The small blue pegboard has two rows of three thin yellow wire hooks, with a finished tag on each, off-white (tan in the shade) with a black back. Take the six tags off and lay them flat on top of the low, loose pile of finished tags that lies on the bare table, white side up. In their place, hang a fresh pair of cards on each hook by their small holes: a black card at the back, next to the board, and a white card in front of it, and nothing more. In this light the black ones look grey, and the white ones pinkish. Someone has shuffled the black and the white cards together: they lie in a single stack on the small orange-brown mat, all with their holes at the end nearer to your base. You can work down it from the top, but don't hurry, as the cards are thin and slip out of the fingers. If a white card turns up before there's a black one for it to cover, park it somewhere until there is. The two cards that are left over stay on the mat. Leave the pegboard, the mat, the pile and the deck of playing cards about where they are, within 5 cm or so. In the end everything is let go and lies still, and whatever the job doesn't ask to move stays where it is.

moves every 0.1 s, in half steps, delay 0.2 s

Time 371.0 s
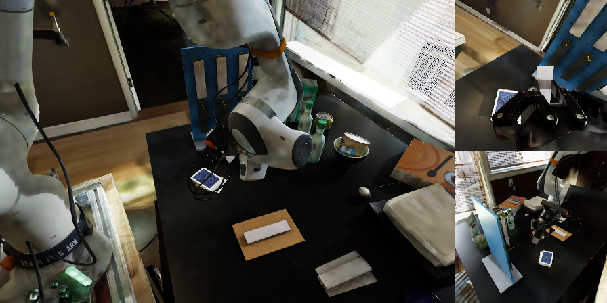C540 R487619413448545572564466569031e465487340

R481492572515530547490
R476494573515530549490
R482498548510522538490
R485500542510520538490
R490496539510520538490
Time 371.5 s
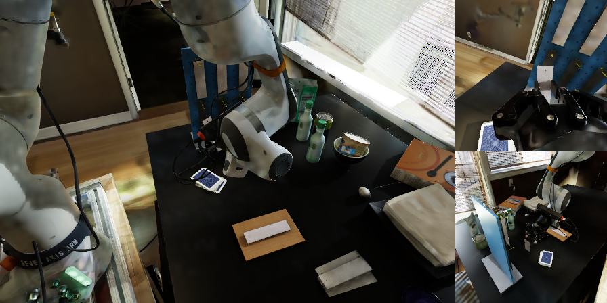C540 R483617426453527584580473554031e469491341

R492494535510520536490
R491496533510520536490
R492498527511518534490
R494498523509516532490
R497498520507514530490
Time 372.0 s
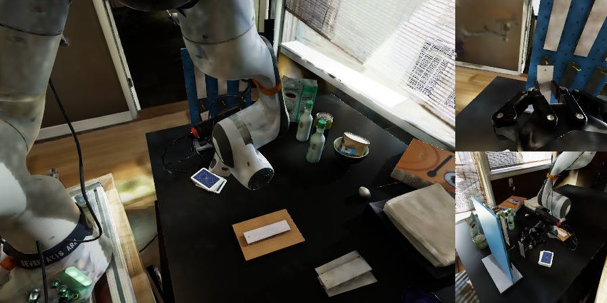C540 R479616434460514591589483542030e473495342

R500500512506510523490
R500498512506508523490
R500498512506510523490
R497498516506510523490
R498498514506510523490
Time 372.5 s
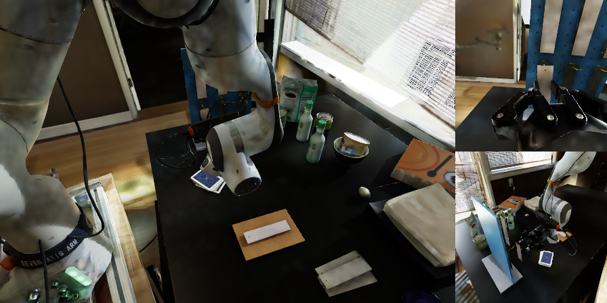C540 R478616438466506594594491534030e475499342

R499500508505506519490
R502500502503504517490
R504500499504502513490
R506498499502500512490
R504498499502500511490
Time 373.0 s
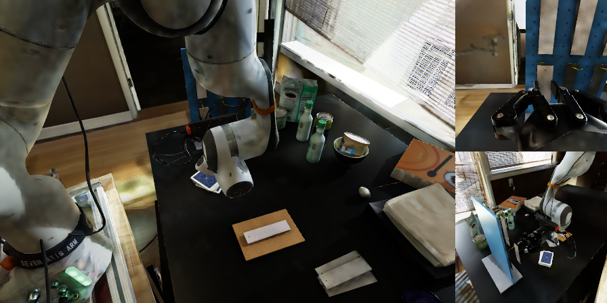C540 R477615440470502595595495530030e477500342

R504500499500500510490
R502502500501498508490
hold
hold
hold
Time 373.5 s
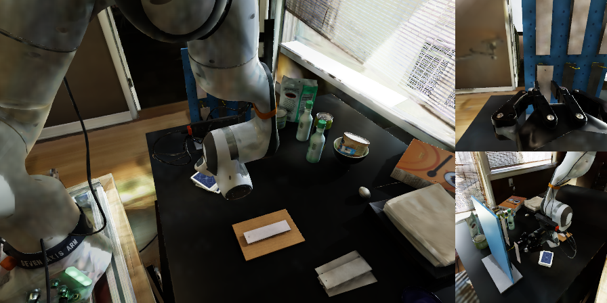C540 R478615440472500596596500528030e478501342

hold
hold
hold
hold
hold
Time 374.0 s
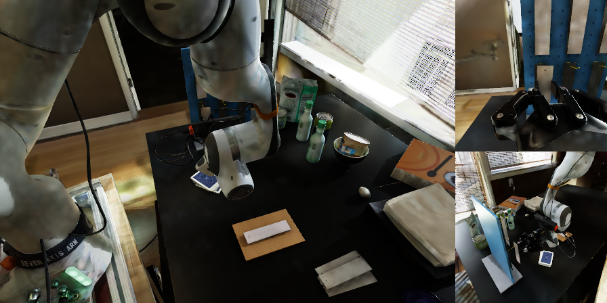C540 R478615440470499595595500530030e478502342

hold
R500498500
R498496500
R498496502
R498496502
R497496504
R497496506
R497498508
R497498508
R498498510
R498500510
R498500510
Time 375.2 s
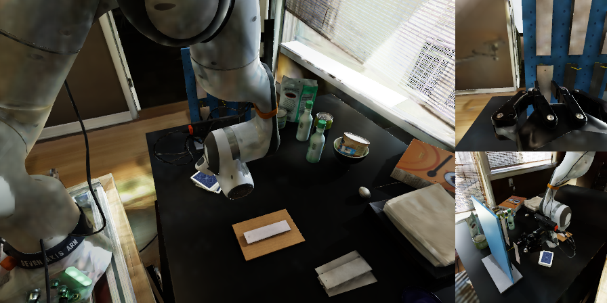C540 R477615440470499595595500530030e478502342

R498502510
R500502510
R500504512
R500506512
R500508514
R499510516
R499510516
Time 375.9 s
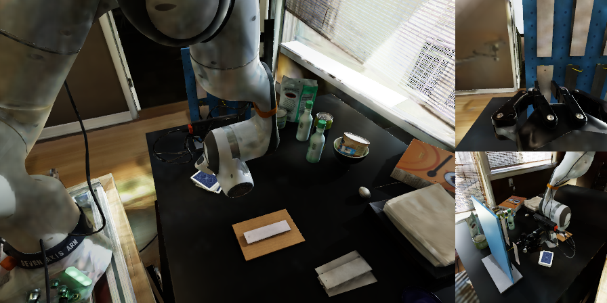C540 R477614441469498595595500531030e478502342

R499510516
R500510514
R500510512
R502508512
R502508511
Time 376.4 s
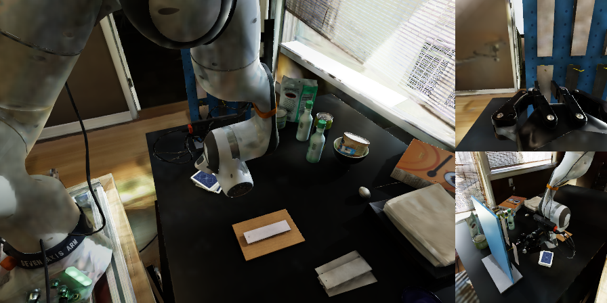C540 R476615442469498595595500531030e479503342

R502508511
R501506508
R501504504
hold
R503502496
R503500496
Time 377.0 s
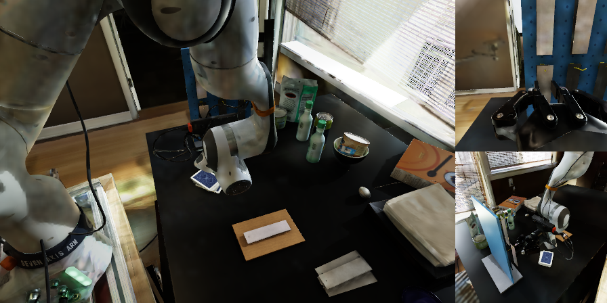C540 R476616444470499595595500530030e478503344

R503500496
R503500496
R501500496
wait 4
R502502502500502498490
R503504507498504498490
R500504514
R497504520
R494504525
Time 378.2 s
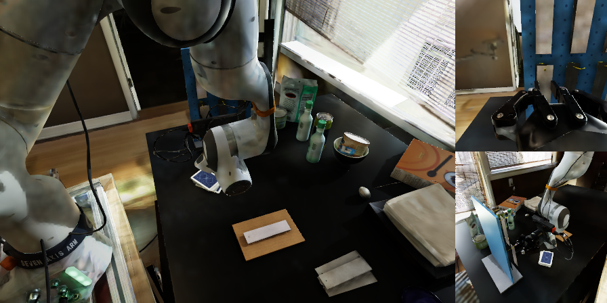C540 R477616444470500596596500530030e478503344

R491502529500500500490
R489500529
R488500526
R491502521
R492504515
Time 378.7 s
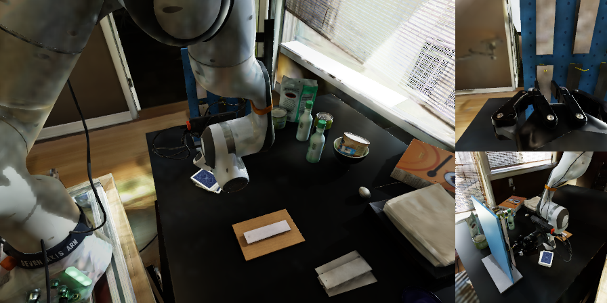C540 R476616446471500596596500529030e478503345

R494504511
R496504512
R496504510500498500514
R496504510500498500512
R496504510502498500512
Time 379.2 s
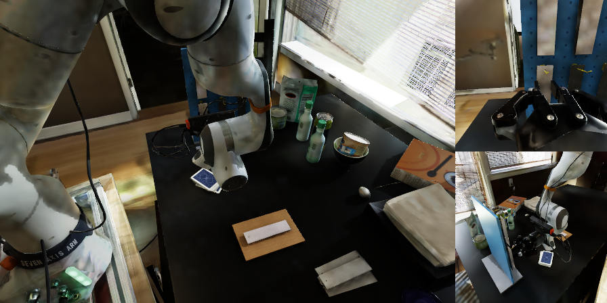C540 R475616447471500596596500529030e478503345

R497504508502498500506
R497502504
hold
hold
hold
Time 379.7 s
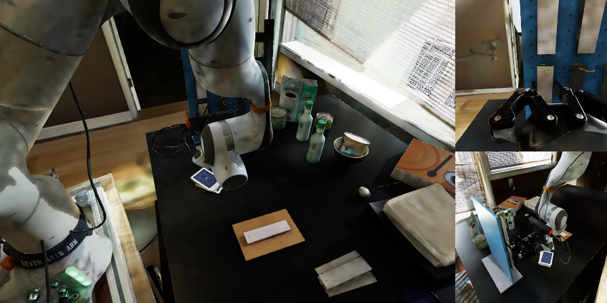C540 R475616449471499596596500529042e478504346

hold
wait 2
R502498488500500500520
R505498479500500500520
R511498459500500500517
R515498442500500500508
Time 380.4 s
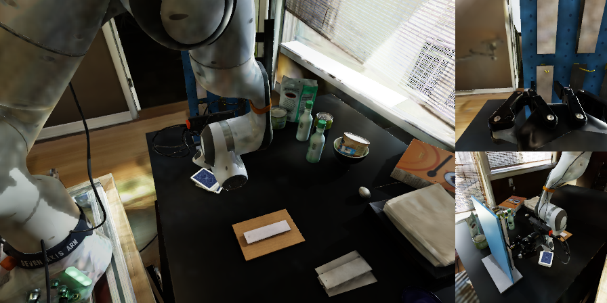C540 R475616449471499596596500529049e478504346

R520496424497494493500
R521492416494488487500
R524490411489482478500
R524486411487476470500
R524488411483472465500
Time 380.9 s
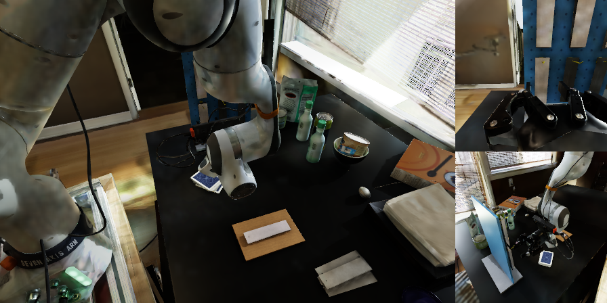C540 R478619440467504594594496533061e479503343

R526494411480470462500
R531500410478470462500
R533504408478470460500
R533506408478470460500
R533510408478470460500
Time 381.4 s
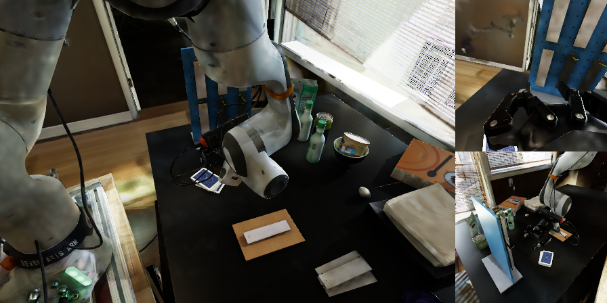C540 R484620423454521586584481550061e474496339

R531512408478468460500
R531512408478468462500
R521506434484478473500
R522508435484478473500
R524512427483476469500
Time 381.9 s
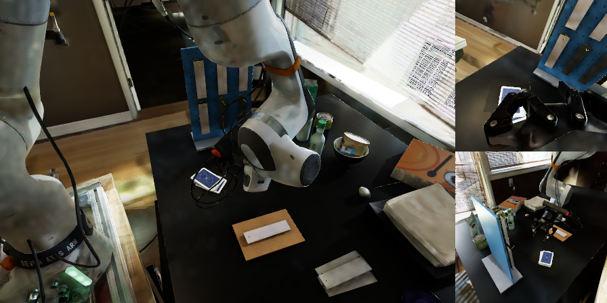C540 R491623407446544572567470568061e470490337

R518510440486480475500
R522508435486480473500
R526510425483476469500
R520508438486480475500
R521506432486478473500
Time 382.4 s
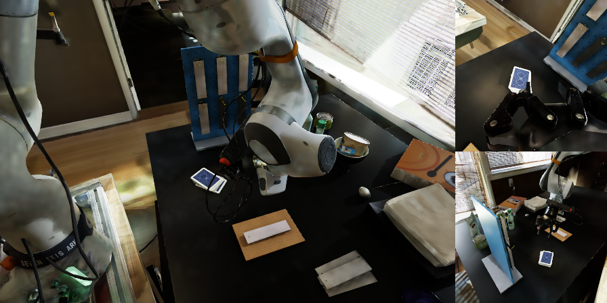C540 R497626395446559560551466579061e467487337

R524510425484476471500
R528516413481472465500
R529516407480470462500
R525516407480470462500
R523516408480470462500
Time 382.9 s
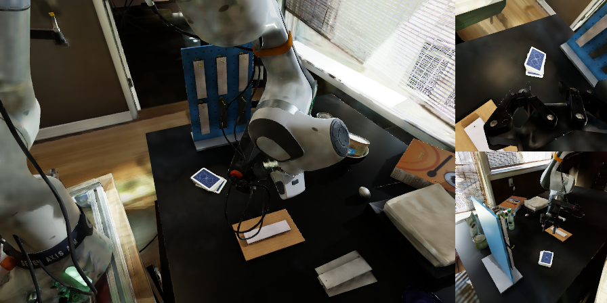C540 R504629383451574546532466589061e464485337

R520516410480468462500
R518518412480468462500
R515520415480468462500
R515520419480468462500
R512522425480468462500
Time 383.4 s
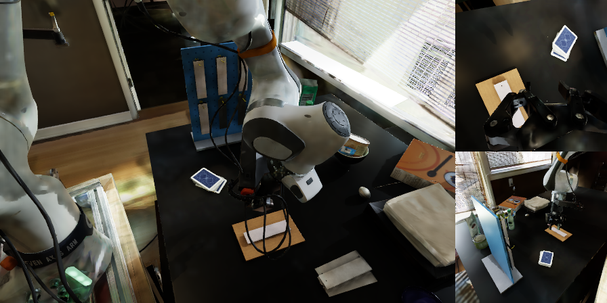C540 R512635367465590526506474596061e461483337

R509522429480468462500
R506524436480468462500
R503524442480468462500
R500528451483472469500
R496530459486476475500
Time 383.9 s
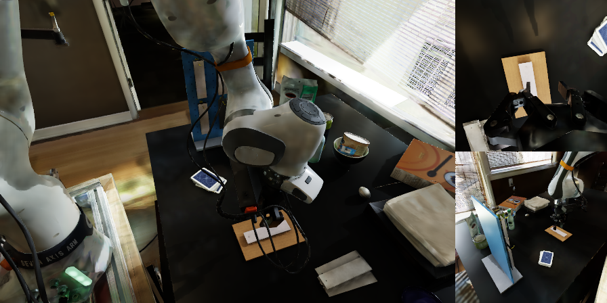C540 R518641355486599509481488598061e460482339

R495526467488484484500
R494528473491490491500
R493526479495494495500
R495526483
R494526487
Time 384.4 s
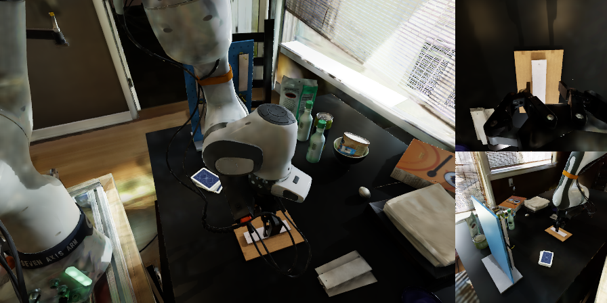C540 R519645351499600501470499595061e461484342

R494522489
R495522491
R497522493
R499520494
R499514492
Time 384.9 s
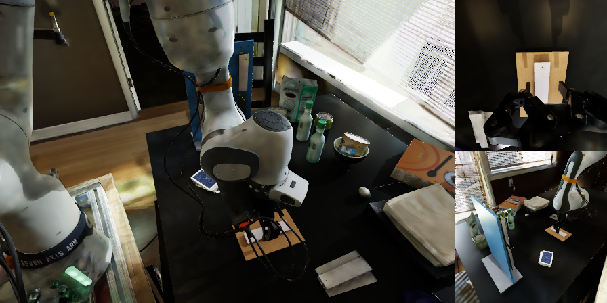C540 R518649350500600500468500595061e463486343

R499510492
R499508492
R499506492
R499506492
R499504494
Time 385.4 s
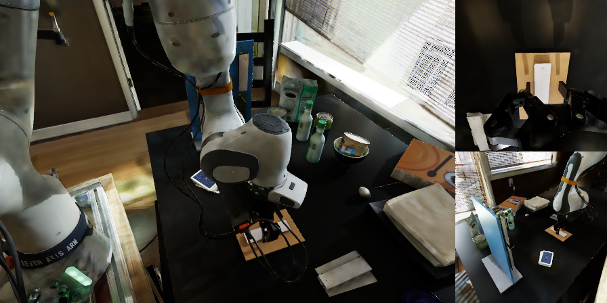C540 R518650350500600499468501595061e464487343

R501504496
hold
hold
hold
hold
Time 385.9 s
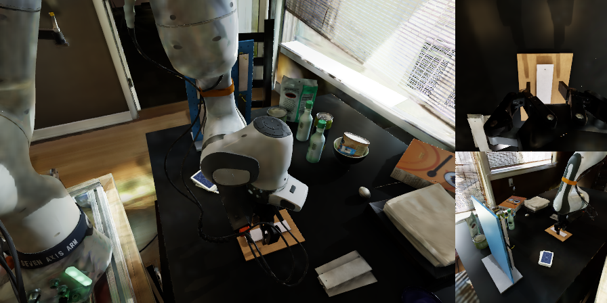C540 R518651349500600500468500595061e465488342

hold
hold
R500498500500500500474
R500498498500500500474
R500498498500500500477
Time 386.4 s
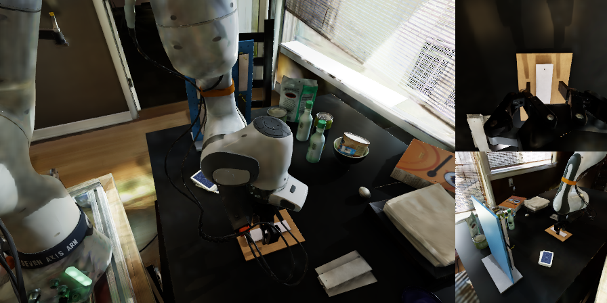C540 R518651349500600500468500595060e465488342

R500498498500500500486
R500500498500500500495
R500500498
R500500498
R500498498
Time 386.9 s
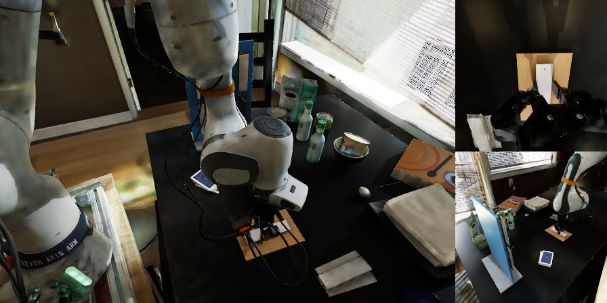C540 R518651349500600500468500595036e465488342

hold
hold
R500500500
hold
hold
hold
hold
hold
hold
hold
hold
hold
R498498500
hold
hold
R498500500
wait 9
R498500500500500500490
R500498500500500500490
R500498500500500500493
R500498500500500500495
R500498500500500500495
R500498500500500500495
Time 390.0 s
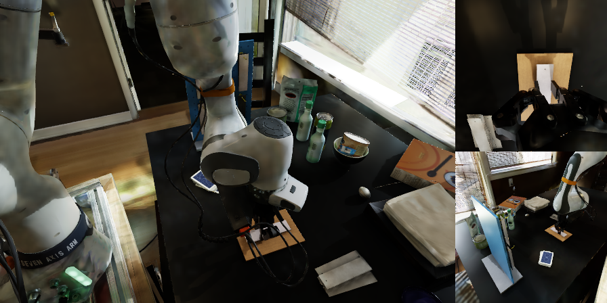C540 R518651349500600500468500595030e465488342

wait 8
R498494500500500500469
R498490500
R498478500
R498466500
R494456509503506509490
R489450519505510517490
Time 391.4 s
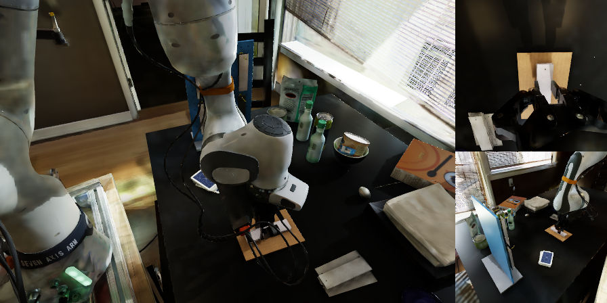C540 R518649349501600500468500595030e464486342

R486446534512520528490
R487446544515528533490
R491448559518532537490
R492454565518534539490
R490460573518536541490
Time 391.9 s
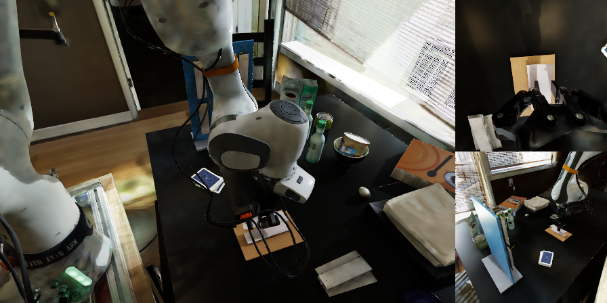C540 R516641353489599507476491597030e458482339

R489464581518536541490
R488470589518536541490
R487472593518536541490
R487478595517536543490
R489484597517536543490
